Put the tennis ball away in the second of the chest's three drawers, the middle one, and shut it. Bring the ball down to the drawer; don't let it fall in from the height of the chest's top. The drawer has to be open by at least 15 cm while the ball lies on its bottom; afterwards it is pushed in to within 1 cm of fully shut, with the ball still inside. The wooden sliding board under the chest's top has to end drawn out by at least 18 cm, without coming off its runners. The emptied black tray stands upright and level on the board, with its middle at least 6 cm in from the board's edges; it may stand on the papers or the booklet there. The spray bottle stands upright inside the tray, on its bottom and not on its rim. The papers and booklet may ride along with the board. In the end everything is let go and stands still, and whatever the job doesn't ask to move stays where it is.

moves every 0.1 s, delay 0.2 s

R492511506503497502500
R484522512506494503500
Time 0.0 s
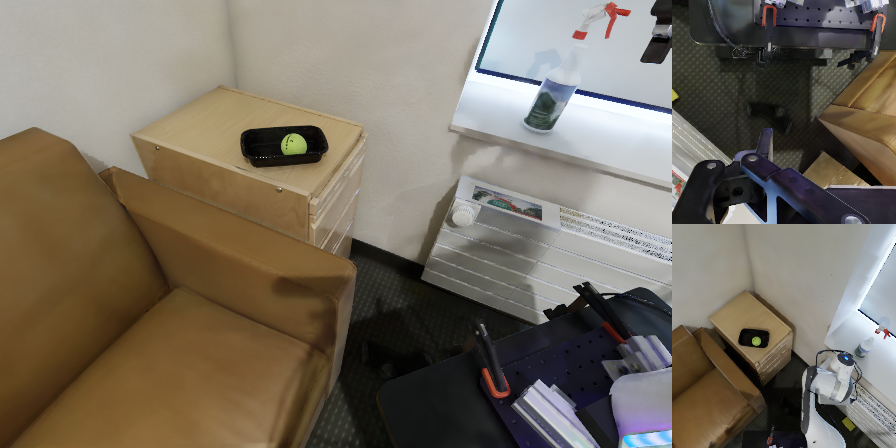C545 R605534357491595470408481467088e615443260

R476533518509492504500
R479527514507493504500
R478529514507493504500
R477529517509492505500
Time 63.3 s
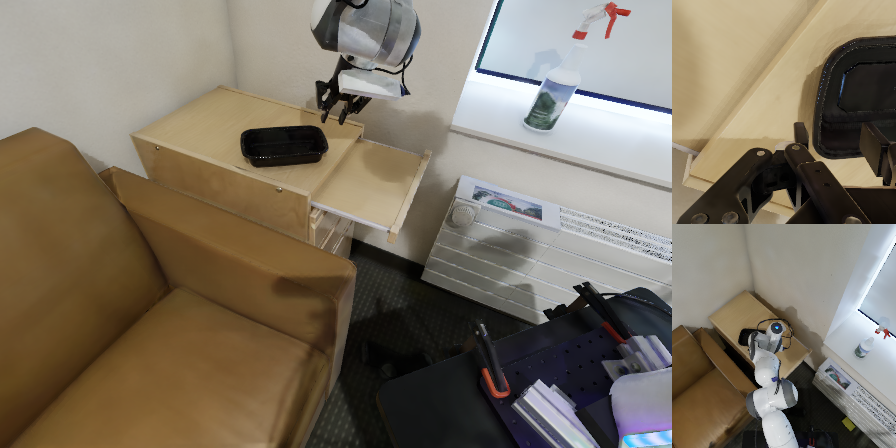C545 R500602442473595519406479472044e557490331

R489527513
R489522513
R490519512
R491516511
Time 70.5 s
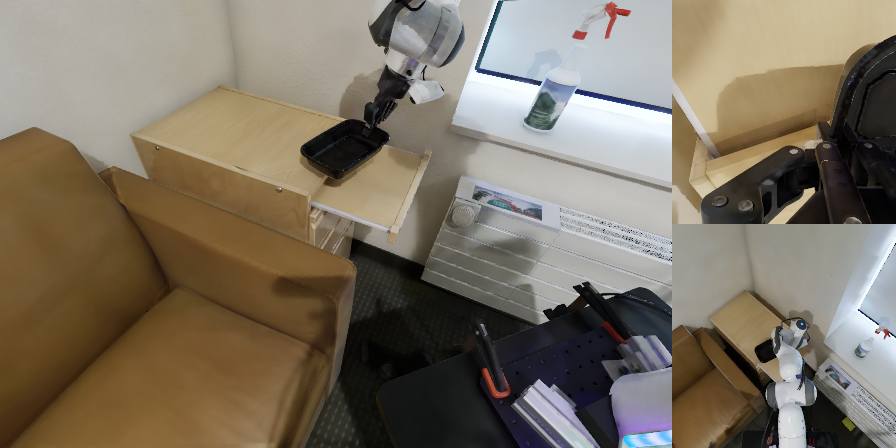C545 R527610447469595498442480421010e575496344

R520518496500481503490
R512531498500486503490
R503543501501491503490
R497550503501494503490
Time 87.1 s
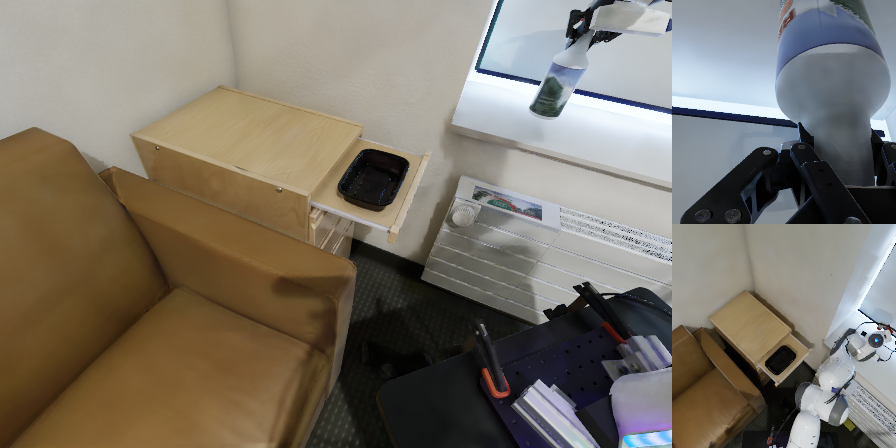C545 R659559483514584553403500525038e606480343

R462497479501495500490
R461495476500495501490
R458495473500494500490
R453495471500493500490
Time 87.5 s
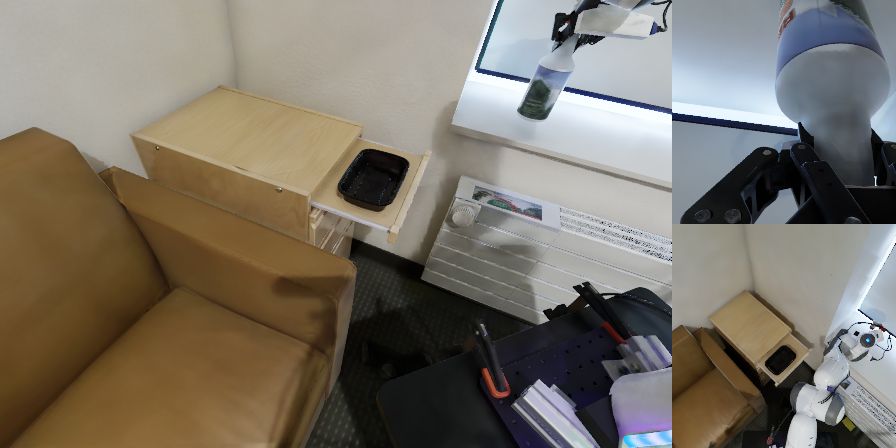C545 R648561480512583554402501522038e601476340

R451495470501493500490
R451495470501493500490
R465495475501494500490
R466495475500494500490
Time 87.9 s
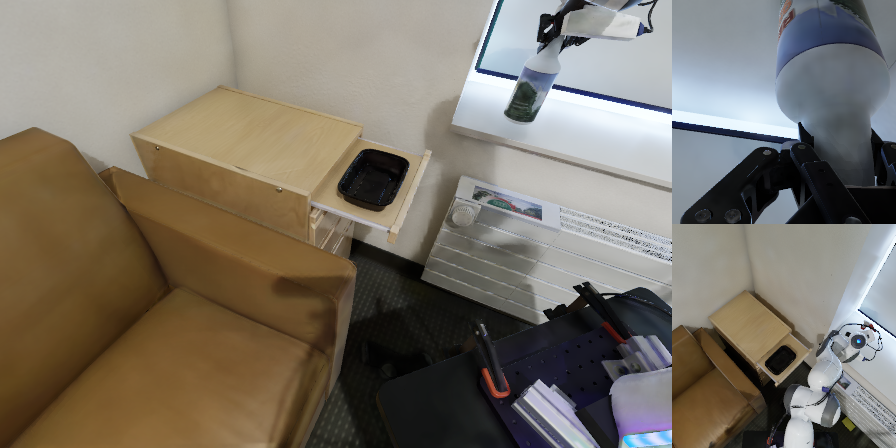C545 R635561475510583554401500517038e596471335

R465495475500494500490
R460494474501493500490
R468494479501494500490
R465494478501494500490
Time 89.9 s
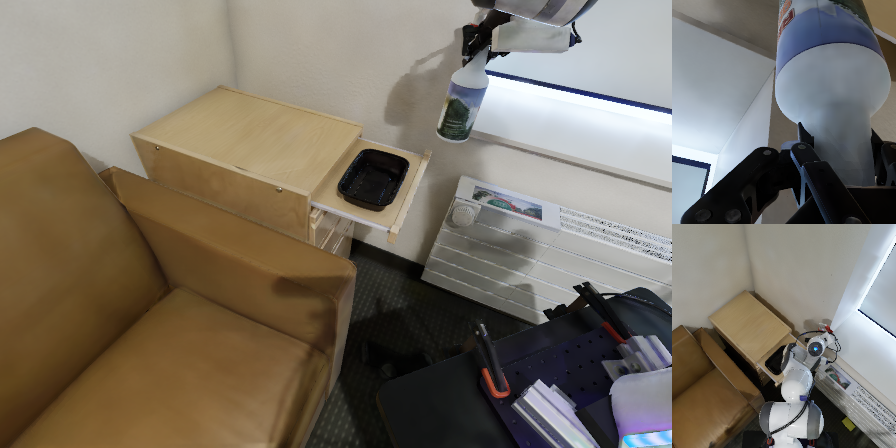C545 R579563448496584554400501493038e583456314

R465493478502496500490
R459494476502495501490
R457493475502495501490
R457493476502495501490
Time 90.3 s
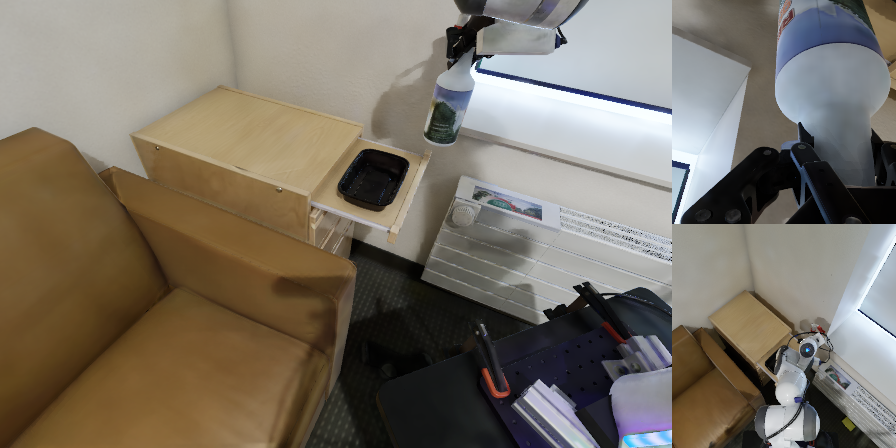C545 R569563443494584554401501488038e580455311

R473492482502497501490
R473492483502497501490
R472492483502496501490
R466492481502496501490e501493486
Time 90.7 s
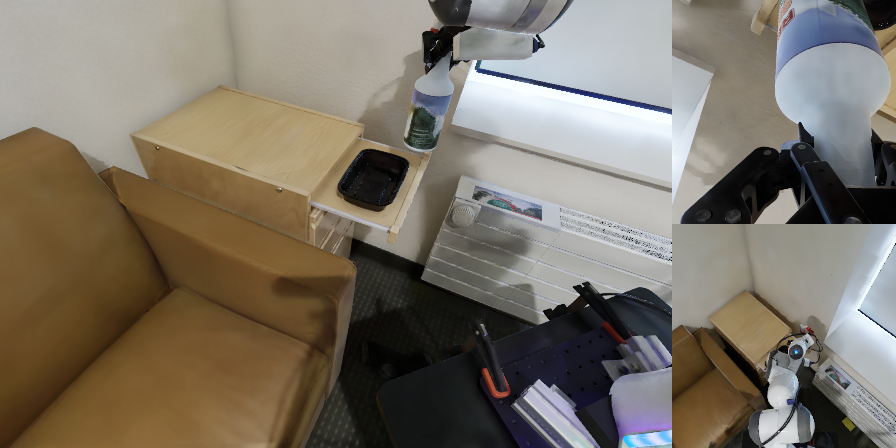C545 R556564437492584554401501483038e577454307

R474492485502497501490
R472493484501497501490
R470493483501496501490
R466493481502495501490
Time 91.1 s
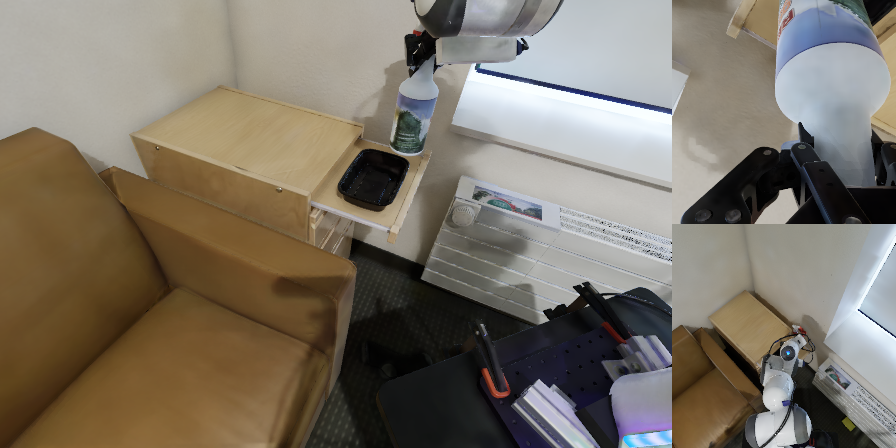C545 R546564432490584553402501480038e575453304

R463502481502495502490
R463510481502496502490
R475511487501497501490
R485522494
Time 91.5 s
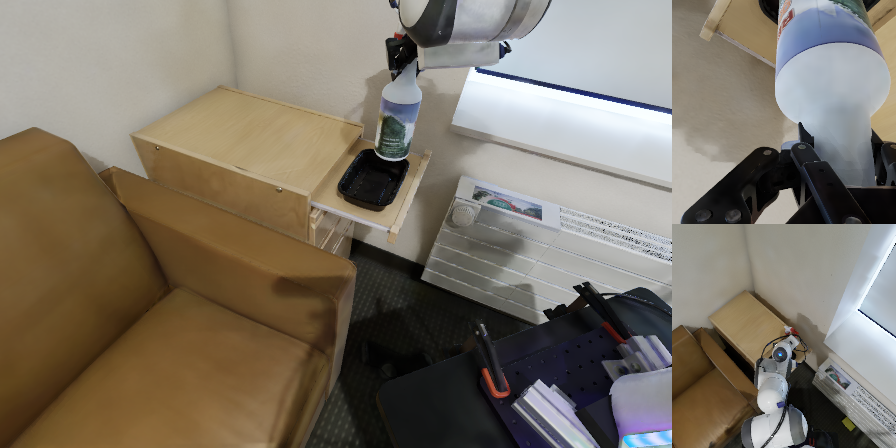C545 R535565426487584553403501475038e573453302

R493531500
R497536504
R501528506
R502524507
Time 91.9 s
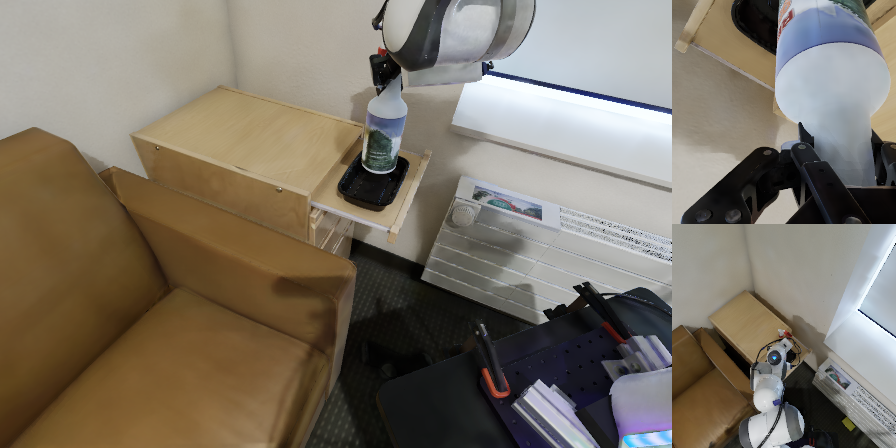C545 R529572422485585551404501472038e570455303

R501519508503501502490
R500516508503500502490
R500515508502500502490
R501513509
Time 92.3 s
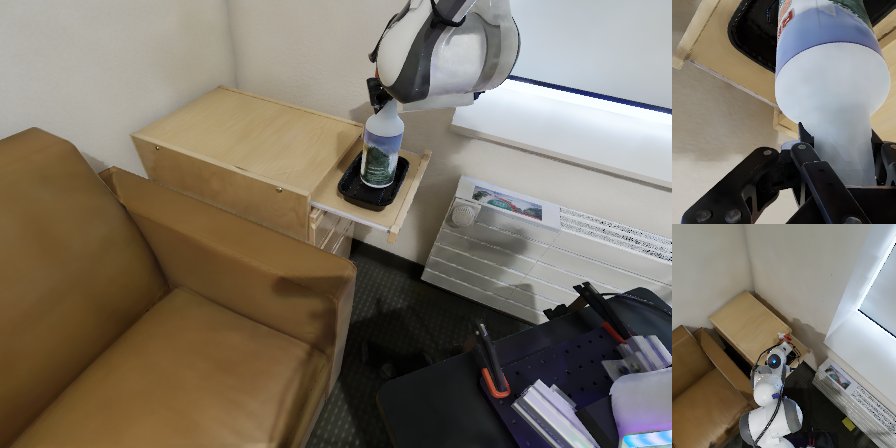C545 R529581421486584552404501472038e568459308

R501510509
R500507510
R500506510
R499506510
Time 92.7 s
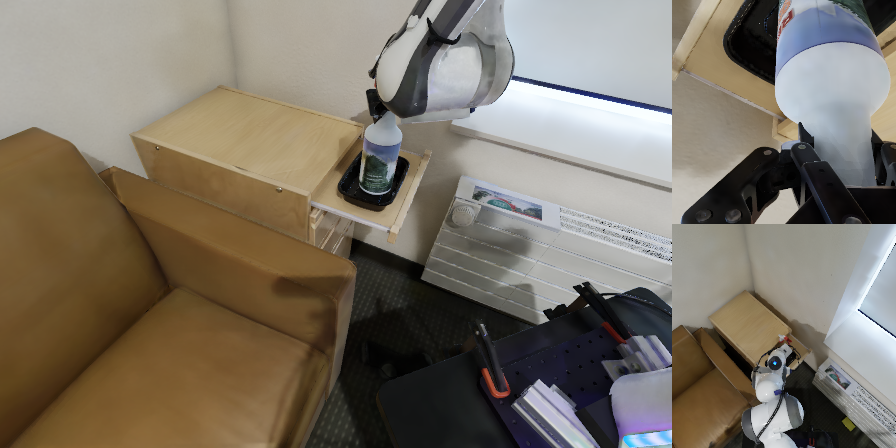C545 R530586421485585551404500473038e567461311

R500506509
R500504509
R500501509
R501500509
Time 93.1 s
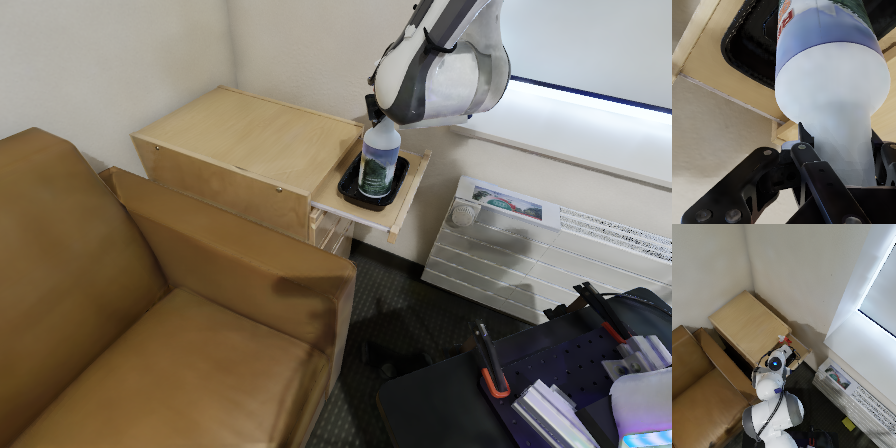C545 R529588421485584551404500473038e567462313

R501500509
R501500508
R501500508
R501500507
R501500505
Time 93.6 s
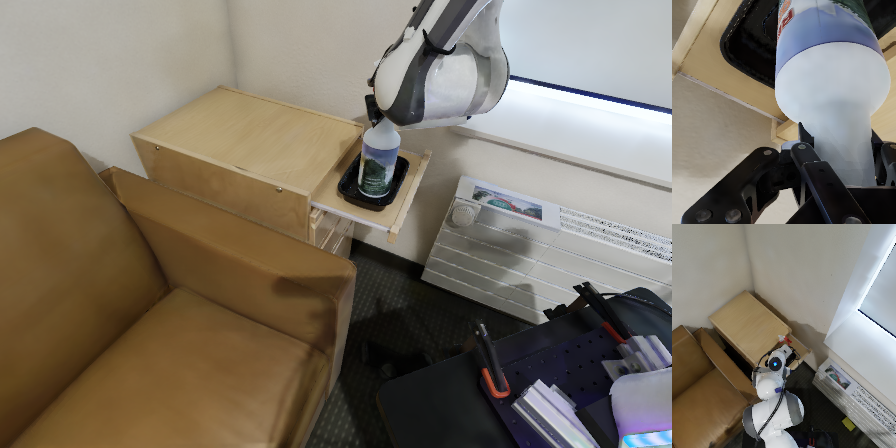C545 R529589422485584552404500472038e567463313

R500500503
hold
hold
hold
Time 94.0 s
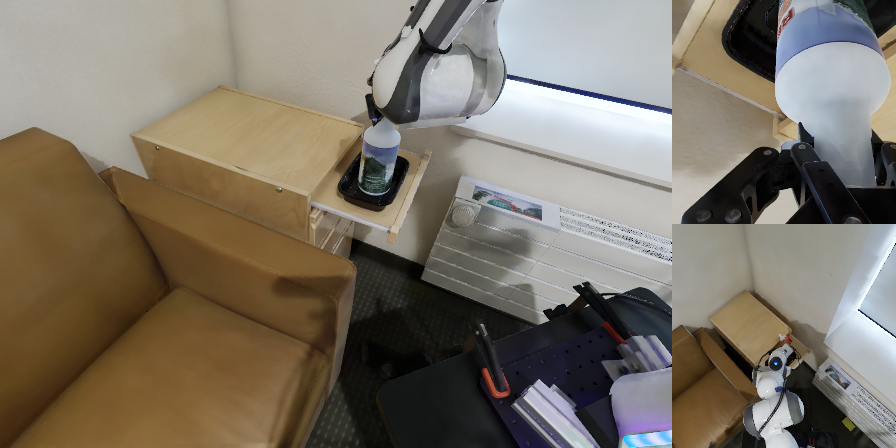C545 R530589423485583553404500472038e567464314

hold
R500500499500500500538
R500500499500500500538
R500500499500500500538
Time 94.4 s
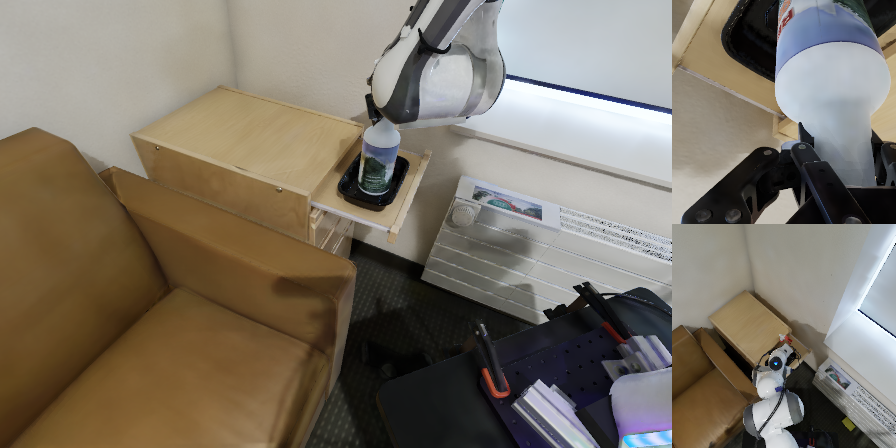C545 R529589424485583553404500472038e567464314

R501504496499500499530
R503508493498500499521
R503508492498500499513
R503508492498500499505
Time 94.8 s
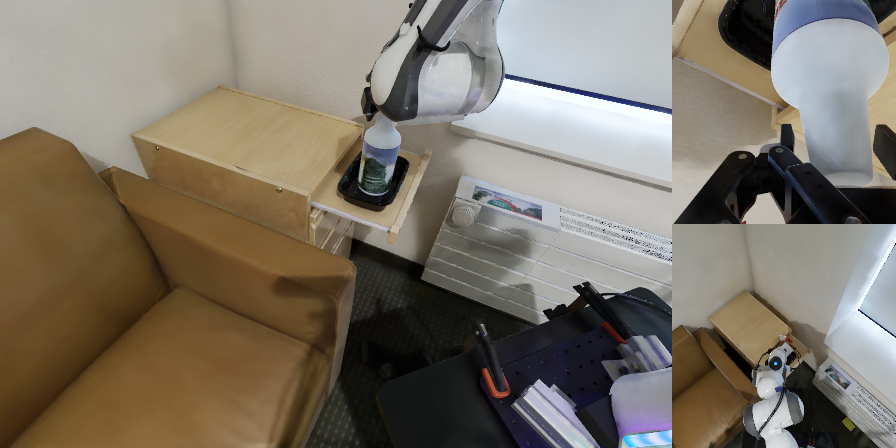C545 R529587425484582555404500472066e567464314

R503508493
R503507494
R502506495
R502505495
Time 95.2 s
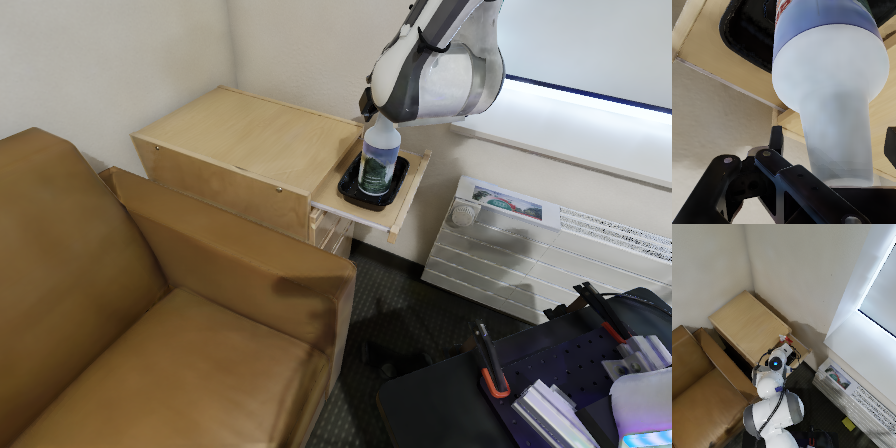C545 R529587425484582555404500472075e567464314

R502505496
R501504497
hold
R501481493
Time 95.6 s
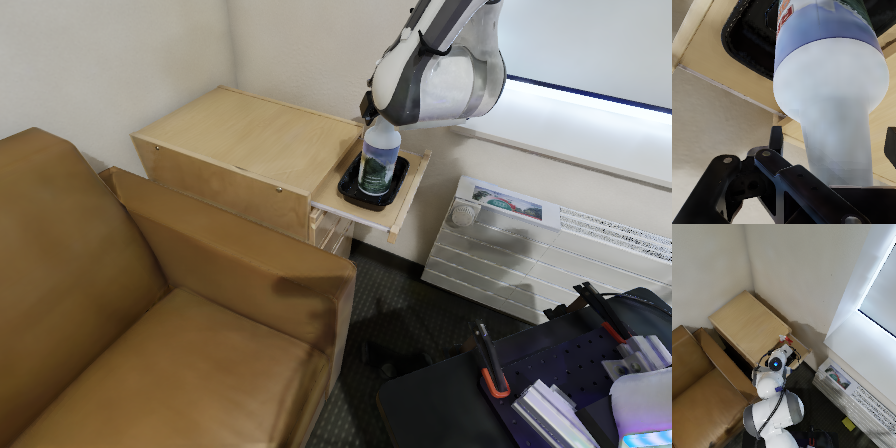C545 R530589423485583553404500472075e567463314

R503464483
R506449473
R508440463
R510437457
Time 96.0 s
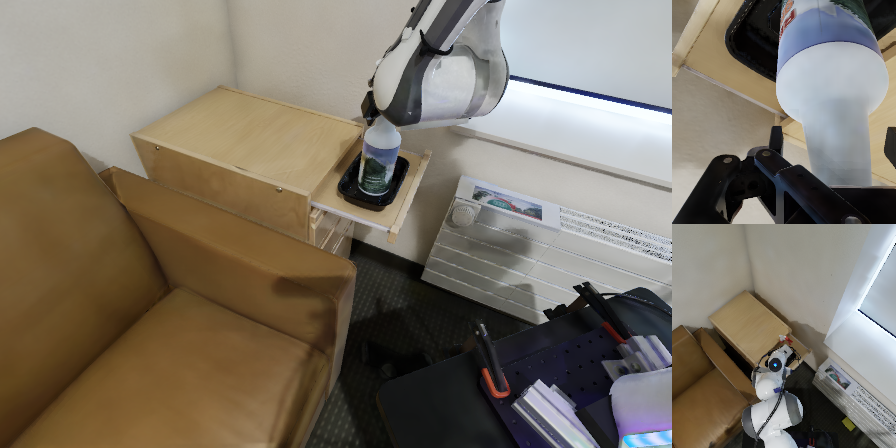C545 R530586422486583554404501472075e567462311

R510443457
R509457462497500502500
R505475472497500503500
R503489483498501503500
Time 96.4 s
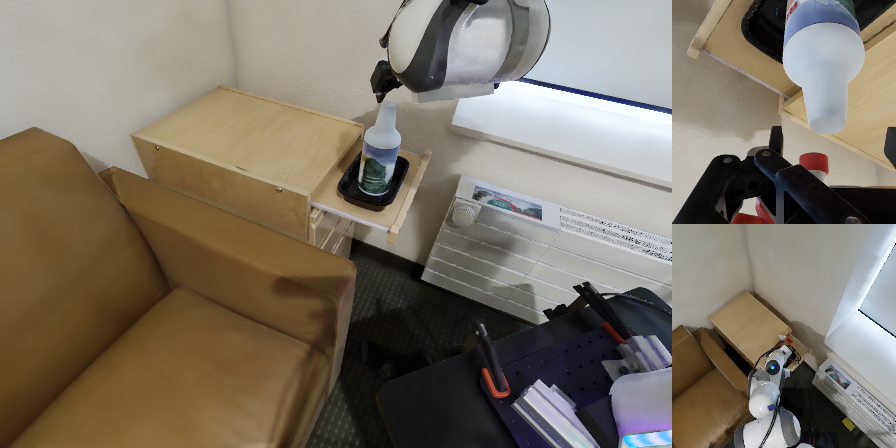C545 R533569413487582555404503472075e570453296

R502495492
R502496498
R500495500
R499494501
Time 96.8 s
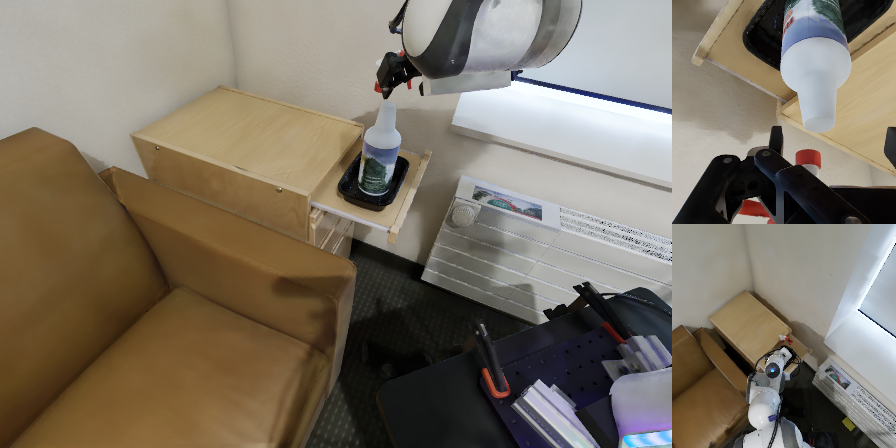C545 R534566408486583554404502472075e573449289

R498494501
R498495501
R498496500
R499498500
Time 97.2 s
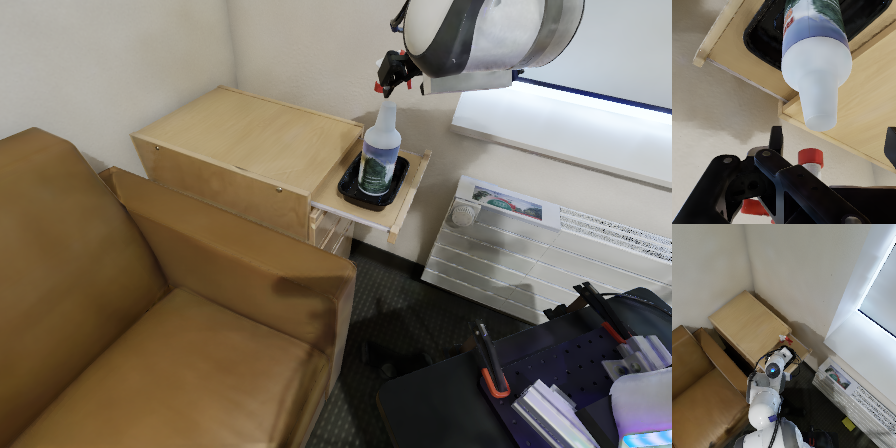C545 R534565408486583554404501473075e574449289

hold
hold
hold
hold
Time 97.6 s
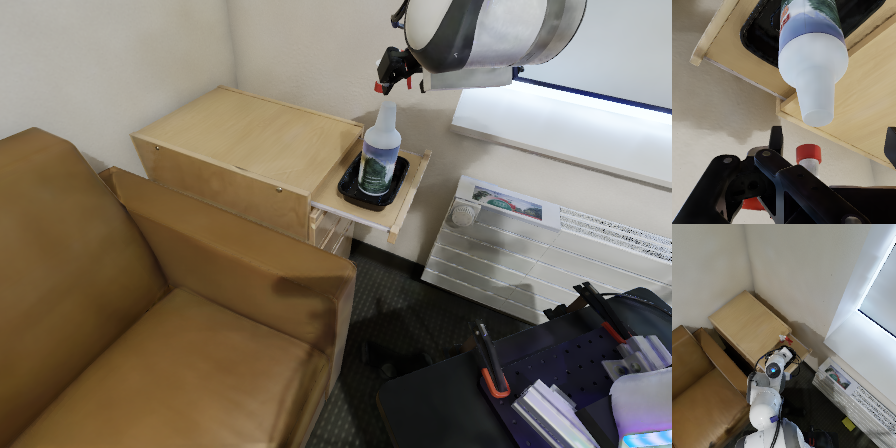C545 R534564408485583554404500473075e575449289

hold
hold
hold
hold
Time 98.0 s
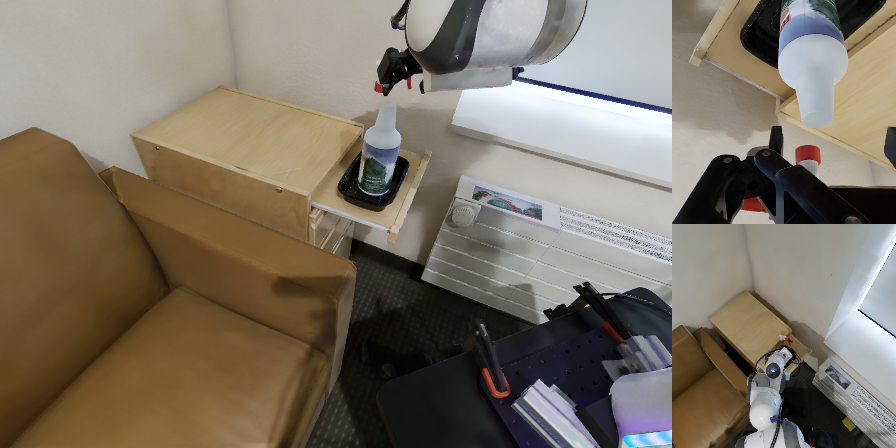C545 R534565408485583554404500473075e575449289

hold
hold
hold
hold
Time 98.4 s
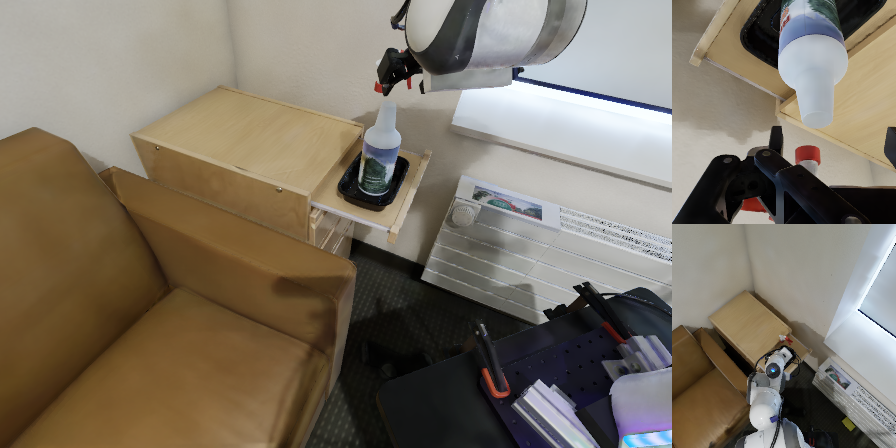C545 R534565408485583554404500473075e575449289

hold
hold
hold
hold
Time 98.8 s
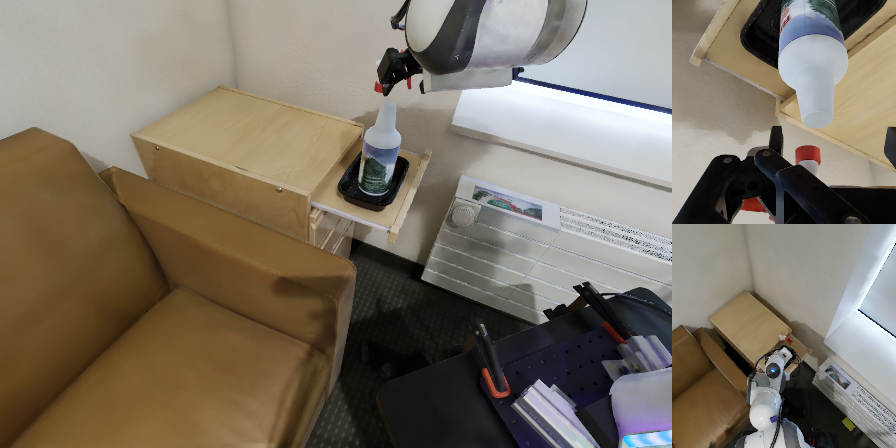C545 R534565408485583554404500473075e575449289

hold
hold
hold
hold
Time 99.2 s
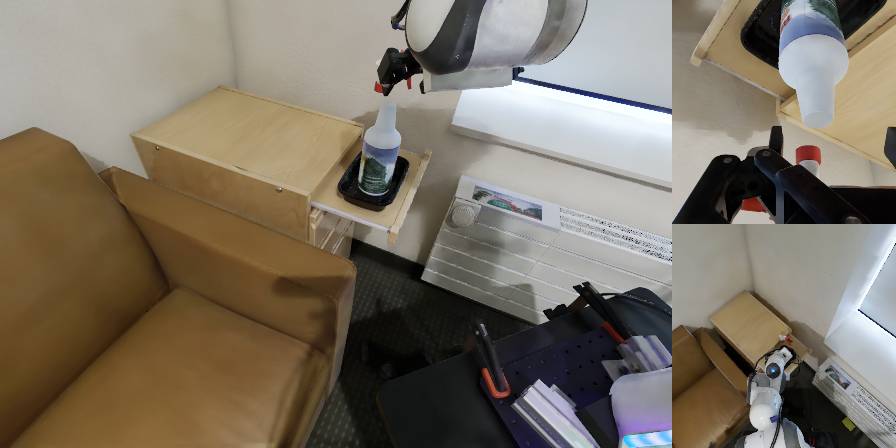C545 R534565408485583554404500473075e575449289

done
